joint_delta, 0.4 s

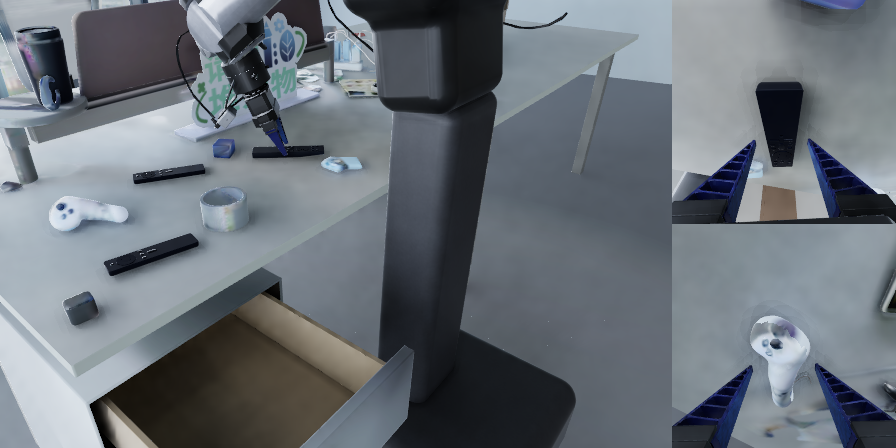R joints -15 -67 21 -83 -65 74 -133, 287 -484 286, 0 0 -100, 77 -64 0, 82. L joints -58 23 -53 -61 75 81 5, 334 23 280, -25 -23 -94, 69 -72 0, 69. Camera -506 823 754, 55 -66 -51, -76 -65 0

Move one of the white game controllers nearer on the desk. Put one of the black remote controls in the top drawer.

R498507505509505495496501 L502493498516498493510501
